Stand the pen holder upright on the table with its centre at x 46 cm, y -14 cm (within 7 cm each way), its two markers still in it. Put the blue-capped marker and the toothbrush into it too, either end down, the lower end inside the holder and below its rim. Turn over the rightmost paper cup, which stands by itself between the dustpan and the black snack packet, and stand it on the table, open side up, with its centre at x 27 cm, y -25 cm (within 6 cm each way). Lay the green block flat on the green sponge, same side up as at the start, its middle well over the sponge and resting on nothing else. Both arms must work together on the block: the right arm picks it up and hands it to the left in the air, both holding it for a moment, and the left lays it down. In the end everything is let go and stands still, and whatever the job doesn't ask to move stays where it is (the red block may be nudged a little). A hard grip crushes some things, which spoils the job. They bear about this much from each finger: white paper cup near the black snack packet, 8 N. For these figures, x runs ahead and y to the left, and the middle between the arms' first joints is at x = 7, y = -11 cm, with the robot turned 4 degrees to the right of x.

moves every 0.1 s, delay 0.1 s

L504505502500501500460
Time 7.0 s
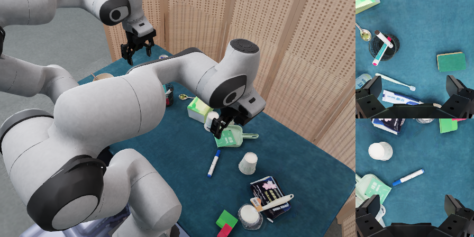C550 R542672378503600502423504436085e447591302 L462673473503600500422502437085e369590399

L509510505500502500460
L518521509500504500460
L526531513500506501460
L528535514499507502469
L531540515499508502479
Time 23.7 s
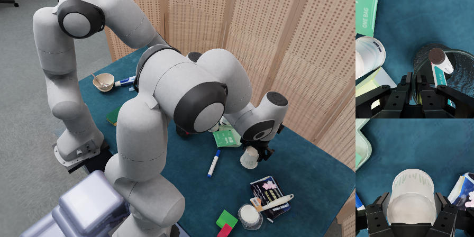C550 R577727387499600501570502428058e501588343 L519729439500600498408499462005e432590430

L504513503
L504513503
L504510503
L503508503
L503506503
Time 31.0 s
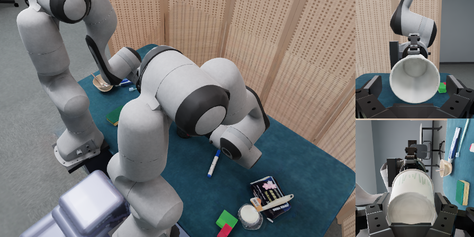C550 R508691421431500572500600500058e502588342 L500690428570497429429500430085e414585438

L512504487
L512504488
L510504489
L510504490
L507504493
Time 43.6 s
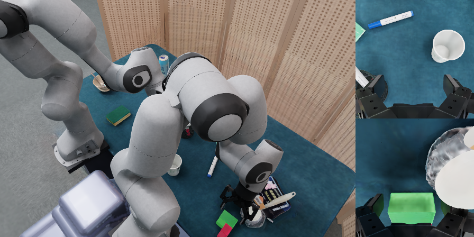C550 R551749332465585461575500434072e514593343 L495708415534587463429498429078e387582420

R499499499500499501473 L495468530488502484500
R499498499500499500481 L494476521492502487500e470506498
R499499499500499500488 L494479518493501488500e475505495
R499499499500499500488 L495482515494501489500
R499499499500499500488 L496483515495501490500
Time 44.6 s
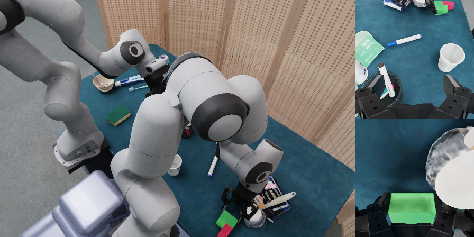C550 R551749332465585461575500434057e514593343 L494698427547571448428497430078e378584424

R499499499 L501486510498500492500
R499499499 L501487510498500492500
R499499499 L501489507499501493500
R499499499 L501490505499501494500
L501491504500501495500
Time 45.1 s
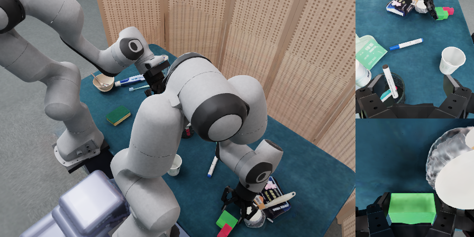C550 R550749332465585460575500434057e514593343 L495696429549568446428497430078e377584424

L500492503500500495500
L500493504501500495500
L500493504501500495500
L499494503500500496500
L499496501
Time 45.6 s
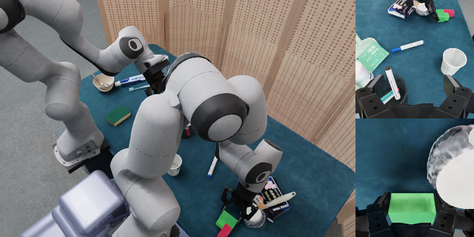C550 R550749332465585460576501435057e514593343 L495694430552567446428499430078e376584424

L498498499
L498501498
L498502497
L498503498
L498502499
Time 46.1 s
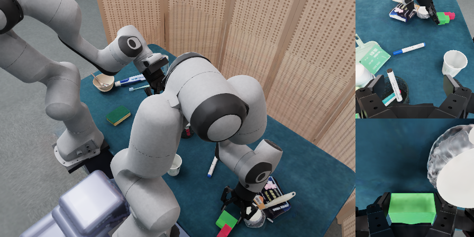C550 R550748332465585461576501435057e513593343 L495694430552566446428500430078e375585423

hold
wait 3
R500494500
R500489500
R499475502500502500490
R497464503500504501490
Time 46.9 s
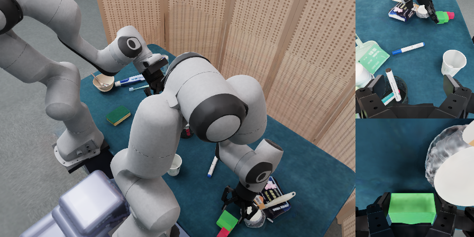C550 R551747332465585461575500434057e511591341 L495694430552566446428500430078e375585423

R492457511500509501490
R487455519500514500490
R481462531501519500490
R475470541501522501490
R476481537501518501490
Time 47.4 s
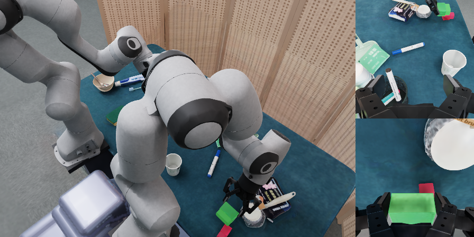C550 R548733337460586467564499423057e502587335 L495694430552566446428500430078e375585423

R475485539500519502490
R473486541500520502490
R476488537500518502490
R476486540501519502490
R475484543501521502490
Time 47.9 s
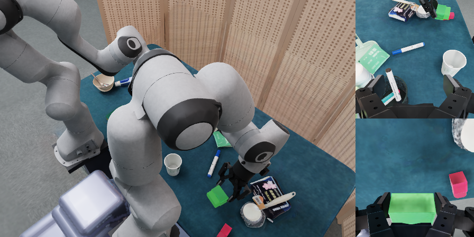C550 R542728349454586476546499411057e496585334 L495694430552566446428500430078e375585423

R478486538501518502490
R476485540501519501490
R474484543501521501490
R476485538501518502490
R475484540501519502490
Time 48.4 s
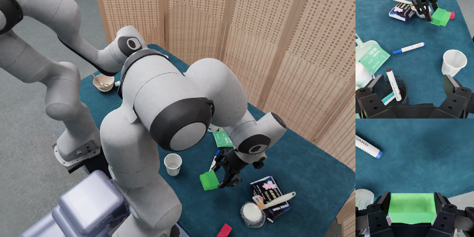C550 R535724362450586487523499403057e492584332 L495694430552566446428500430078e375585423

R474483542501521502490
R476485538501518502490
R475484540501519502490
R473483542501521502490
R476485537501518502490
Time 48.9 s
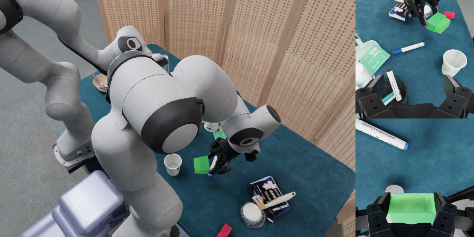C550 R529719375449586499500499400057e487583329 L495694430552566446428500430078e375585423

R475484539501519501490
R475484542502521501490
R478486538502519501490
R478486540502520500490
R477486542501521500490
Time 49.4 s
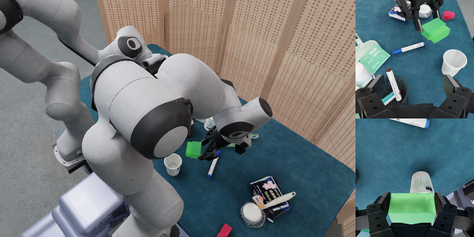C550 R522714387449585511478499402057e481582326 L495694430552566446428500430078e375585423

R480488538501519500490
R478487539501519500490
R477486542502521500490
R480488537502519500490
R478487537502519500490
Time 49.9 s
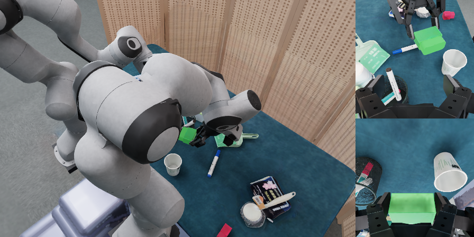C550 R516709401453585522456500410057e476582323 L494694430552566446428500430078e375585423

R479487536501519500490
R480487535501519500490
R484490526501514500490
R486492523502512500490
R487493521502511501490
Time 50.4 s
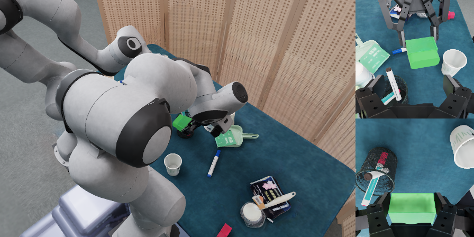C550 R511705410459586530441500420057e472582320 L494694430552566446428500430078e375585423

R488494520502511501490
R488494519501509501490
R489495517501508501490
R489495515501507501490
R490495515502507501490
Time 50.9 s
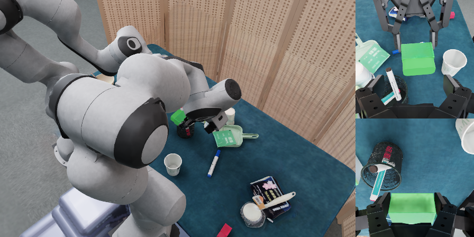C550 R509704415462586534434500425057e470582319 L494694430552566446428500430078e375585423

R490495515502507501490
R490495515502507501490
R491496512501506501490
R492498510501504501490
R493498508501503501490
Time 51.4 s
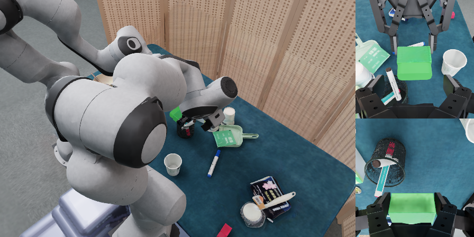C550 R507702418464586536430500429057e469582318 L494694430552566446428500430078e375585423

R493499507501503501490
R493499507502503501490
R493499507
R494499505
R496499503
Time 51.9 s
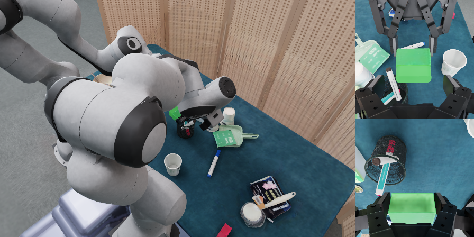C550 R506702419464585538428500430057e469582318 L494694430552566446428500430078e375585423

R499499502
hold
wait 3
L503504497
L506508495
L509513491
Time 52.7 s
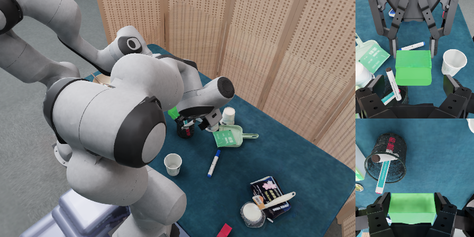C550 R506702419464585538428501431057e469582318 L495694430552566446428500430078e376584424

L512516490
L512518490
L512517493501501499500
L512514496
L511510499
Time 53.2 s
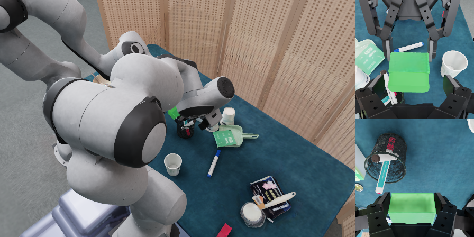C550 R506702419464585538428501431057e469582318 L496698426552567446429499430078e380584425

L512508500
L513508499
L513508498
L513509498
L512507500
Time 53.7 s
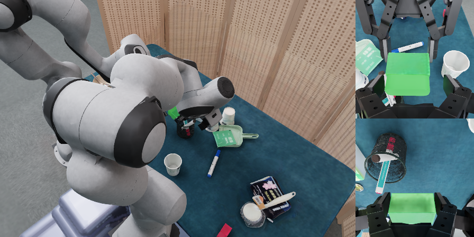C550 R506702419464585538428501431057e469582318 L498700424552567446429499430078e383583426

L511506501
L510504503
L509503503
L509503503
L508503502
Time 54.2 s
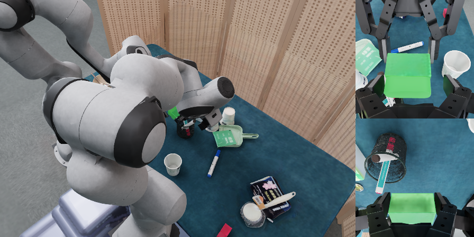C550 R506702419464585538428501431057e469582318 L499701424552567447429499430078e386583426

L507503502
L505503501
L503501501500501500470
L501500500500501500470
L500499499500500500474
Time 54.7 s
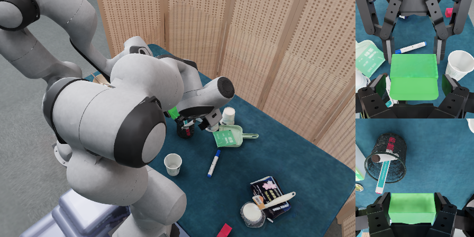C550 R506702419464585538428501431057e469582318 L501702425552567447428501430064e388582426

L499498499500500500484
L498498499500500500492
L498498499500500500492
L498498499500500500492
L498498499
L498498499
L498498499
L498498499
L498498499
L498498499
L498498499
L498498499
L499498499
hold
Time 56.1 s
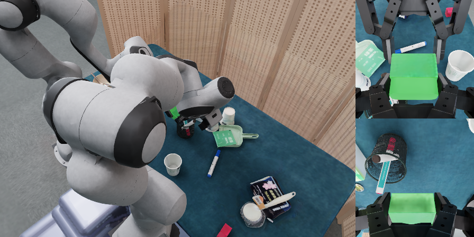C550 R506702419464585538428501431057e469582318 L500702424552567447428500430056e388582426

hold
hold
hold
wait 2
R500501499499500500523
R500501499499500500523
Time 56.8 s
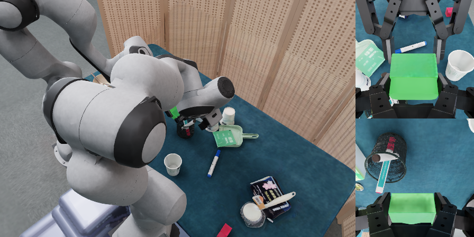C550 R506702420464585539428501431058e469582318 L500702425552567447428501430056e388582426

R500501499499500500522
R502501500500500499514 L499503502
R502500500500500499505 L498506503
R502500500 L497507503
R502500500 L498506504
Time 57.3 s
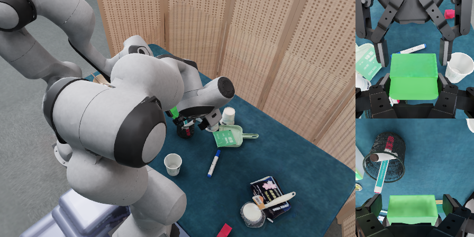C550 R505702419463585538428500430080e469582318 L501701423552567447428502431056e386583426

R502500500 L500505504
R502500500 L501504503
R502500500 L501503502
R502500500 L502502501
R502500500 L502501500
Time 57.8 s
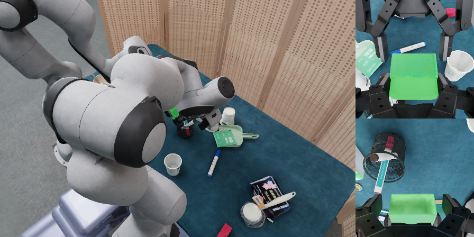C550 R505702419463585538428500430079e469582318 L500702424552567447428501430056e387582426

R502501500 L503500500
R502501500 L503499500
R503495498 L498501504500503499490
R504490496 L492503507500505499490
R507481493499502500500 L480508514499509499490
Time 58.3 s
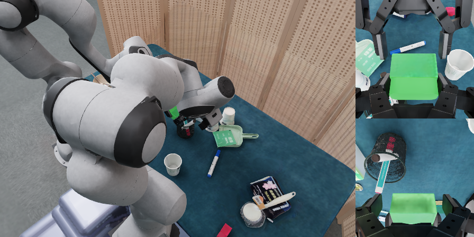C550 R506702419464585538429501430079e468583317 L499703425551567446427501432056e388582426

R508473491498503500500 L470511520499512500490
R505471490498503501500 L470511520499511500490
R505475489496505501500 L467513520499511499490
R505482488495507501500 L465513519499513499490
R506487488493509501500 L461515520499515499490
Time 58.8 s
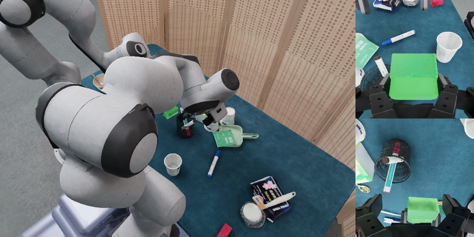C550 R511695417468588536425500434079e465583315 L489707433543567440418501443056e389582428

R503491490494507501500 L470512515499512500490
R504499491493508501500 L471511517499512500490
R506505491492510501500 L470512518499513500490
R509510491490511500500 L466513521499515499490
R507509493492509500500 L473511518499511499490
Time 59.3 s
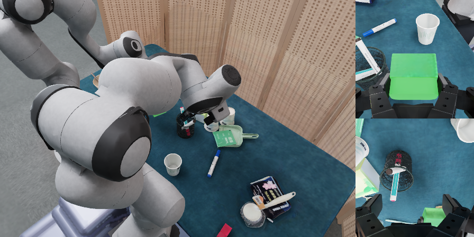C550 R515695414473591532418495443079e464583315 L475712440532567433410500457056e393582430

R509513495491509500500 L472512519499512500490
R512515496491511499500 L470512519499513500490
R516518496490512499500 L465514522499515500490
R513515498492510499500 L473511518499512500490
R513516499492510500460 L472512519499512500490
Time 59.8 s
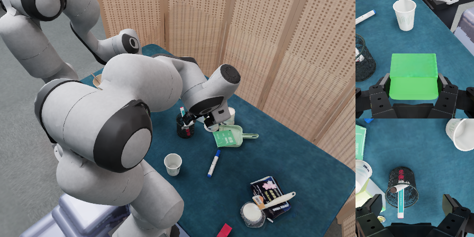C550 R520700411478594525412491454079e465583319 L463717449522568430404500471056e399583434

R514516499491511499460 L470513519499514500490
R516518498490512499460 L465514522499516500490
R512515499492510499469 L472511518498512500490
R513516499491511499477 L472513518498513500490
R515518498490512499486 L471516519498514500490
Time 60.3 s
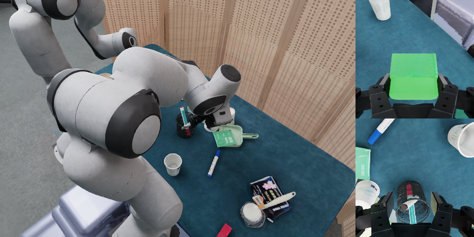C550 R525705410482597517406488467041e469582325 L452722456510568427401500486056e408585438

R517519497489513499495 L469519520498516500490
R521524496487515499500 L471526519498516500490
R524527496486518498500 L473531518498517500490
R526530496485520498500 L482530511498514500490
R526532496484520498500 L490527506498511501490
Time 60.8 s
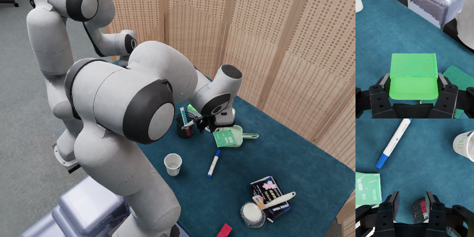C550 R533713406488599503401488488036e476582332 L441730463497568427400500504056e419588443

R526533496484521499500 L497518503498507500490
R527533497484521499500 L502511501499504500490
R526534498484521499500 L504505501
R524534498483521499500 L506502500
R517534498484520500500 L506500499
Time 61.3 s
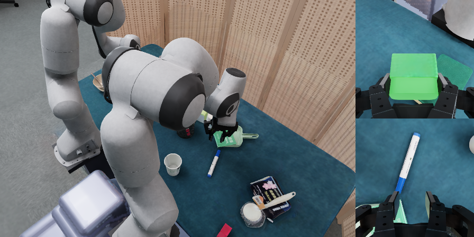C550 R543724403491599486401493515036e491585341 L439735464491567426401498510056e427592447

R512532499485519500500 L506500499e495499503
R508527499487515501500 L505500498
R504523500489512501500 L504500499
R501519500491509501500 L502499500
R499516501493507500500
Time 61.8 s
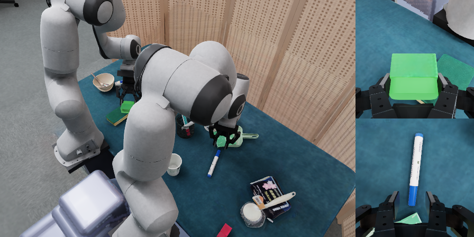C550 R547734402488596475406497534036e503590348 L440735464491566426401499510056e427592447

R498513500493506500500
R497512500494505500500
R497511499494504500500
R497511499495503500500
R498510499495503501500
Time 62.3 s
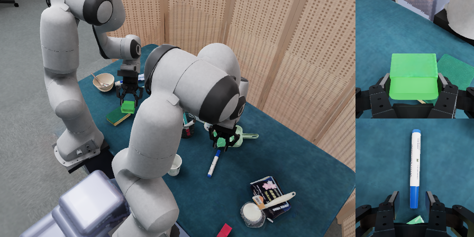C550 R547738402488595471408500539036e508593352 L441735464492566426401500510056e426592448

R498507499496502501500
R498504499497501501500
R498502498497501501500
R497500498497501500500 L499501498
R497500498497501500500 L499501498
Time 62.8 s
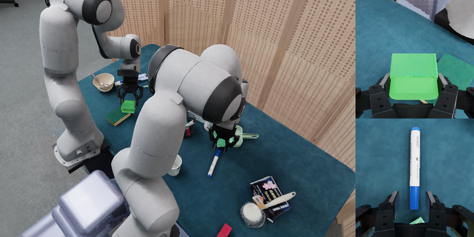C550 R547740402487595471408500540036e509594353 L441735464492567426401500510056e426592447

R497500498497500500500 L499501498
R498500499
hold
hold
hold
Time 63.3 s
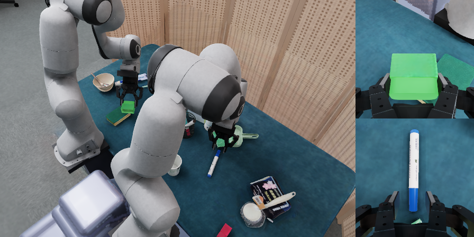C550 R546739402487594468408501540036e509594354 L440735464492567426401500510056e426592447

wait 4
R499504499 L495501500
R498509499 L490502500
R497519498500501500500 L478504500
R497526499 L469504501
R498525500 L469503502
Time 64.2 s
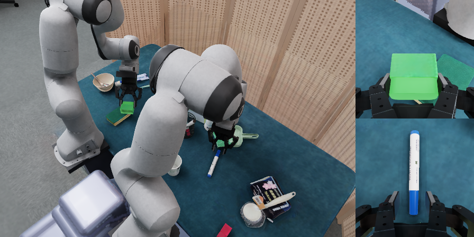C550 R546743401486593466409501540036e510595355 L437736463493567426400499509056e425592448

R499521502 L470504502
R500515504 L473504502
R502510505 L476504502500503498490
R502507505503500499500 L478504502500503498490
R502505505503500499500 L483503502500503499490
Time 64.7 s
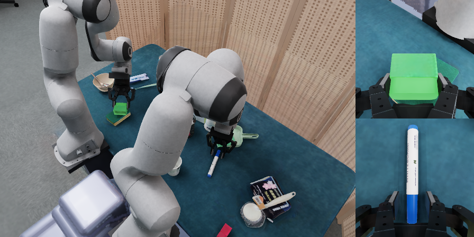C550 R545748400485593466409501541036e513598357 L430738463494567426400499507056e424592449

R502504504 L486504502500503499490
R502503504 L488506503500503499490
R502503504 L488508503499503499490
R501503504 L488509503499503500490
R500502503 L489510503499503500490
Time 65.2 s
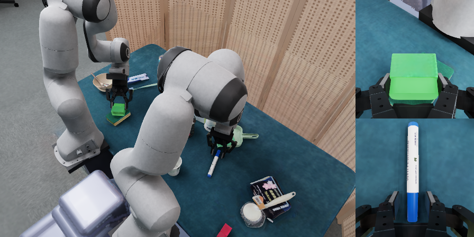C550 R546749401486593467409500541036e514598357 L427739463495567426400500507056e423592450

L491511503499503500490
L492510503499503500490
L493508503499503500490
R499500498500500500464 L495507503
R499500498500500500464 L495506503
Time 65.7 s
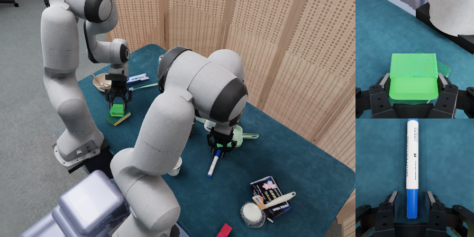C550 R546749402486594468409500541032e514599358 L426740463494567426400499508056e425593451

R499499498500500500468 L496506503
R500499496500501500476 L496506503
R502499495500501500485 L498504504
R502499495500502500485 L499503504
R502499495500502500485 L501501504
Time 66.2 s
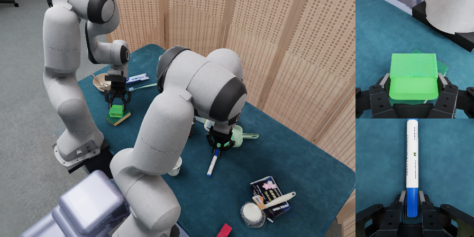C550 R545749403487594468408500540014e513599358 L425742463492567426401500510056e426594451

R502499495 L501499502
R502499495 L501498500
R502499495 L501498499
R502499495 L501498499
R502499495 L501498498
R502499495 L501498498
R502499495 L501498498
R502499495 L501498498
R502499495 L501498498
R502499495 L501498499
R502499495 L501498499
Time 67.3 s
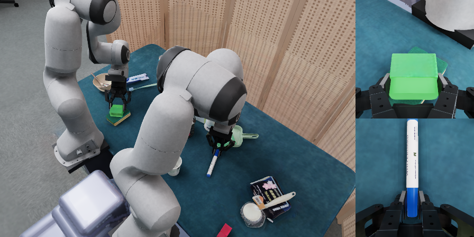C550 R545749403487594468408500540014e513599358 L425742464492567426401500510056e427594452

R502499495 L501498499
R502499495
R502499495
R502499495
R502499495
R501494495 L500499500500500500524
R501488496 L500499500500500500524
R500475498503500500490 L500499500500500500523
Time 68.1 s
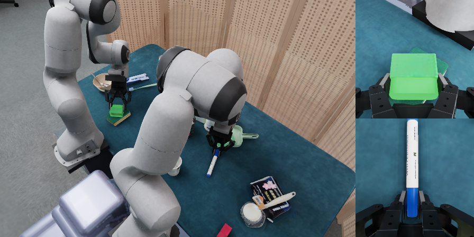C550 R545749403487594468408500540014e512598357 L425742464492567426401500510066e427594452

R499462500506498501490 L500500500500500500514
R495449502512495501490 L500495504
R492442502517493502490 L500490507
R491453498514494502490 L499490507
R490453496516493502490 L499482514501497501500
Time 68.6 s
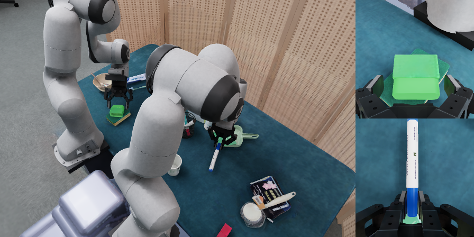C550 R546736406488597479407496535014e505592351 L426740464494566426400501510080e425593451

R488453497519491502490 L498475520501495502500
R488449500523489502490 L500473525502489504500
R489445499524488501490 L503473527503484505500
R489442498525487500490 L506480527503479505500
R489442498525487500490 L508487525503476506500
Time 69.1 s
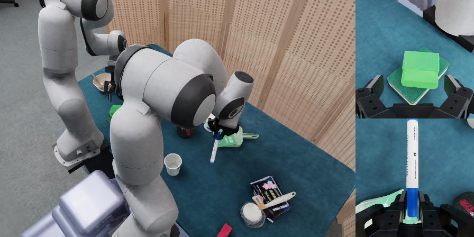C550 R544720409486599504403485521014e490585340 L428732473503568427400499495080e420591450

R488443499526487500490 L512493524502474505460
R488444499525487500490 L514497523502473506460
R484444501525487501490 L515499523502473506460
R482443503526486502490 L515499525503473506462
R479445506527486502490 L515500526504473506472
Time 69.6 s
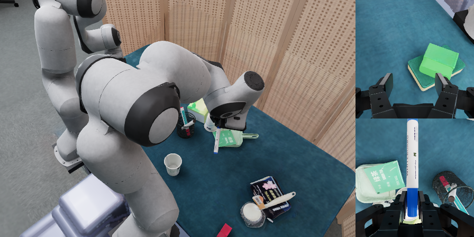C550 R543702411484594532402482502014e475582329 L434730481524570433407496463047e416590450

R478447509527486502490 L514501528504472507483
R474456515527486502490 L513501528504472507492
R469465521527486502490 L513502527505472507500
R464476528527486502490 L512502527505472507500
R460484533527486502490 L512502525504471506500
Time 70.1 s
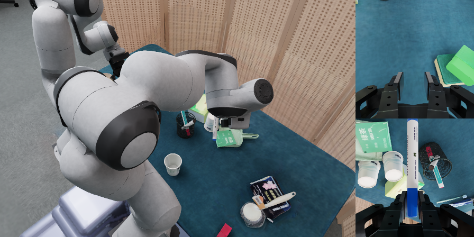C550 R538688417477580556403484482014e469582321 L441729491540574447425493434029e414589449

R459489536527486502490 L512502522504471506500
R460491538527486502490 L512502521504471506500
R463492539527486502490 L512502520504472507500
R466492539527486502490 L513501520504472507500
R470492537526488502490 L514501519504472507500
